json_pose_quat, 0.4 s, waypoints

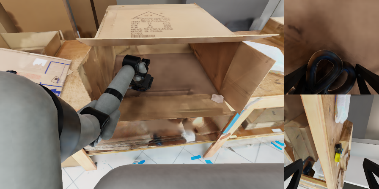R 272 -709 143, 95 -12 -29, 29 -4 96, 89. L 647 57 28, 47 -21 -86, -38 -92 1, 70. Base. Camera 64 59 541, 70 1 -71, 0 -100 -1
{"right": {"position": [0.272, -0.709, 0.143], "rotation": [0.444, 0.603, 0.532, 0.394], "gripper": 0.089}, "left": {"position": [0.647, 0.057, 0.028], "rotation": [0.058, 0.946, -0.187, 0.260], "gripper": 0.070}, "base": [0.000, 0.000, 0.000]}

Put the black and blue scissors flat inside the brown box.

{"right": {"position": [0.274, -0.710, 0.146], "rotation": [0.447, 0.601, 0.533, 0.395], "gripper": 0.090}, "left": {"position": [0.648, 0.057, 0.029], "rotation": [0.057, 0.946, -0.188, 0.259], "gripper": 0.065}}
